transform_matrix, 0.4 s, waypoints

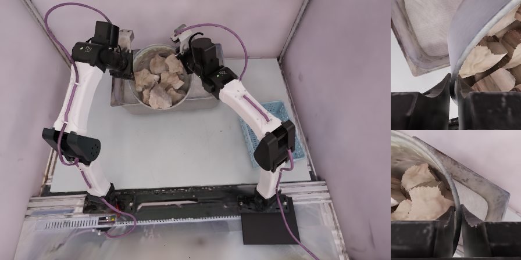R 470 4 339, 83 49 -28, 55 -80 24, 8. L 413 202 303, 57 -18 -80, -19 -98 9, 7. Camera -158 -29 966, 46 -1 -89, -1 -100 1
right matrix: 0.109 0.553 0.826 0.470 0.356 -0.798 0.487 0.004 0.928 0.242 -0.284 0.339; gripper: 0.008
left matrix: 0.796 -0.189 0.575 0.413 -0.101 -0.978 -0.182 0.202 0.597 0.087 -0.798 0.303; gripper: 0.007

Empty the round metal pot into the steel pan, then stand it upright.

right matrix: -0.059 0.571 0.819 0.524 0.335 -0.762 0.555 0.012 0.940 0.307 -0.146 0.371; gripper: 0.000
left matrix: 0.699 -0.153 0.699 0.469 -0.027 -0.982 -0.188 0.199 0.715 0.112 -0.690 0.313; gripper: 0.000
